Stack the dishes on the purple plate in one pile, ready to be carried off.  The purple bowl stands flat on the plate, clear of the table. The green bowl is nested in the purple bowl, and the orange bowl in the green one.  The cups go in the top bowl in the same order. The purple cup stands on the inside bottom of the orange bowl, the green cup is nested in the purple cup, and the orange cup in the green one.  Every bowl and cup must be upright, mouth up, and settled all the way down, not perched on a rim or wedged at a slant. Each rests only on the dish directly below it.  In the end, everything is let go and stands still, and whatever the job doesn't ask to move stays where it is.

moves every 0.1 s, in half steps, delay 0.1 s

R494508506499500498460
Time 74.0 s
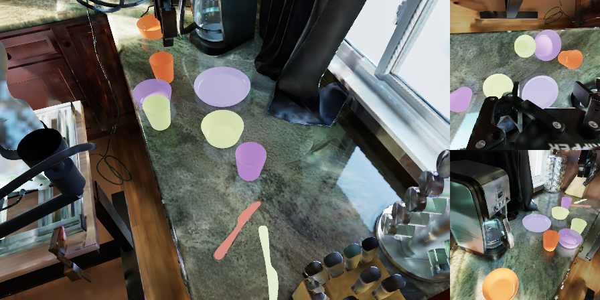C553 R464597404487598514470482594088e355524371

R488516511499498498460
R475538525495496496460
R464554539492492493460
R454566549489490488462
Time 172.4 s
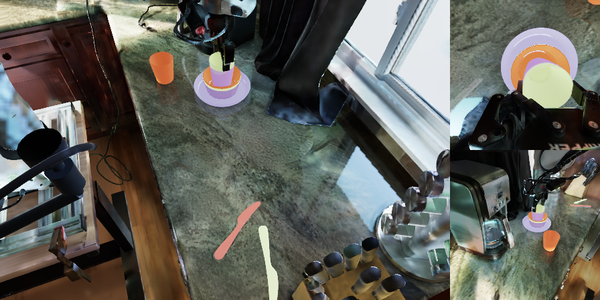C553 R495644439500600499466501594077e394531395

R495498498
R497498499
hold
hold
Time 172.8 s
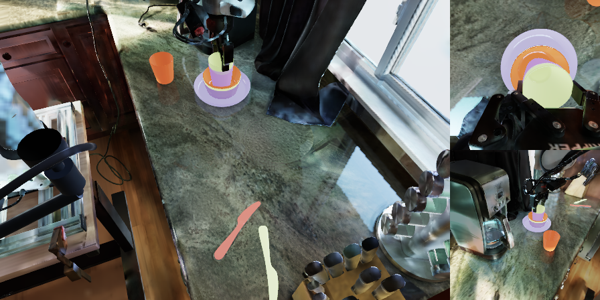C553 R495644439500600499466501594077e394531394

hold
hold
R500498500500500500514
R500498500500500500512
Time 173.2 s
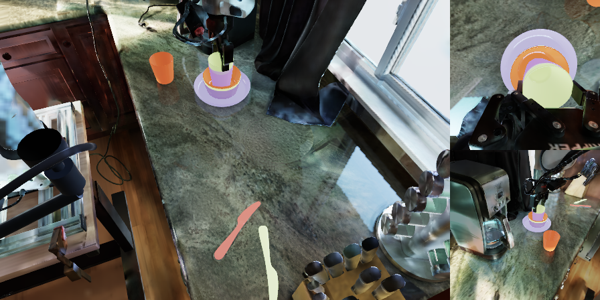C553 R495644439500600500465500594077e394531394

R500496500500500500512
R500498500500500500505
R500488500
R500478500
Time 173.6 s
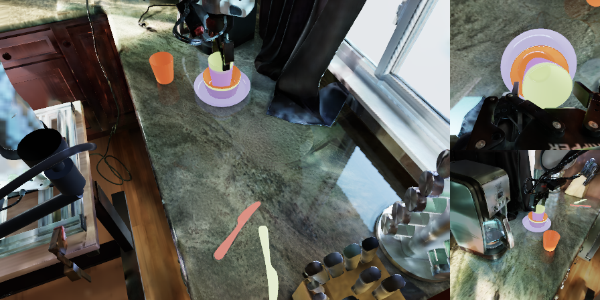C553 R495643439500600500465500594088e393530394

R494452501
R485428502
R458428508
R434436514
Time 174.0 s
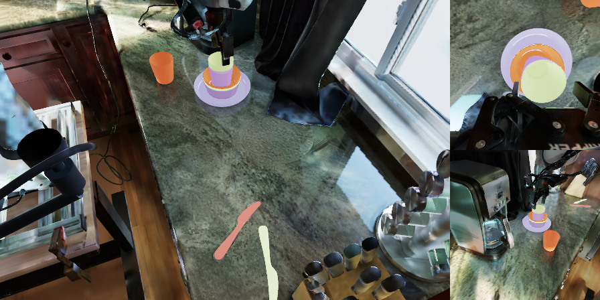C553 R494636440501600502465499594088e390529392

R413460517
R400484518495504503500
R393502514493504504500
R394512512492504502500
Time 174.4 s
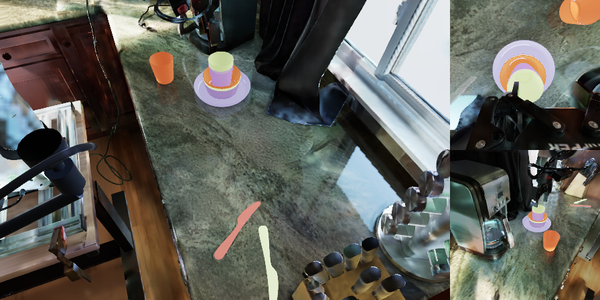C553 R484631445500600503464497593088e383526388

R398518511493504499500
R401520512495504498500
R407522514495506496500
R409522515495506496500
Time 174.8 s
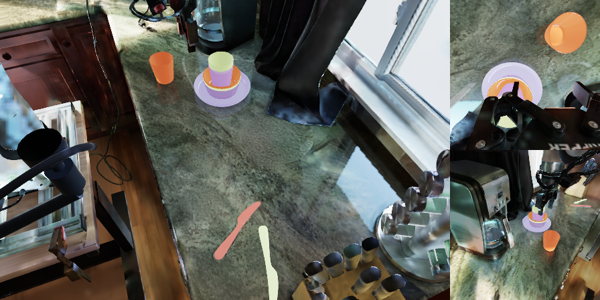C553 R468634448497600502464497593088e376525385

R417524515497504495500
R427522514497504495500
R441520510497504495500
R454518508497504495500
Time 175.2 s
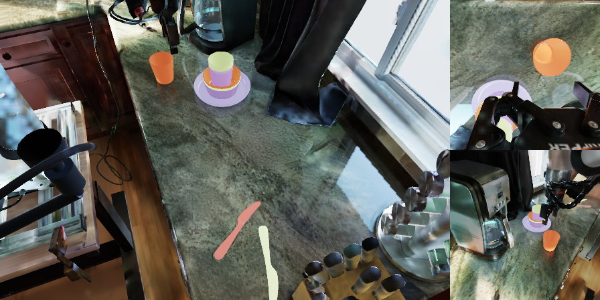C553 R455638451497600501464498593088e370524382

R465516508497504495500
R473514506497504495500
R484508504497504495500
R490508503497504495500
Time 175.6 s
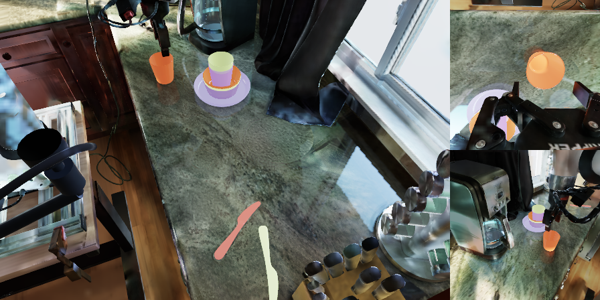C553 R449641452497600501464498593088e368523381

R493508504497504495500
R494510506497504495500
R492512507497504495500
R492514507497504495500
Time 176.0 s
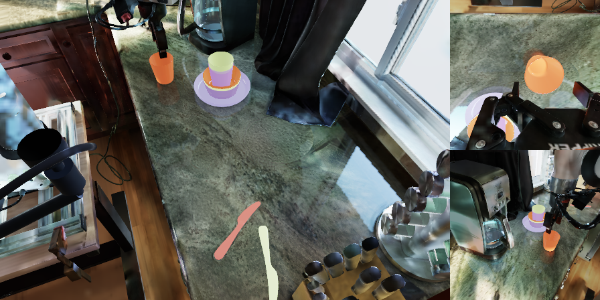C553 R447642452498600501464498593088e368523381

R496510505497504495500
R500506504497504495500
R503502505498504497500
R505500504498504497500
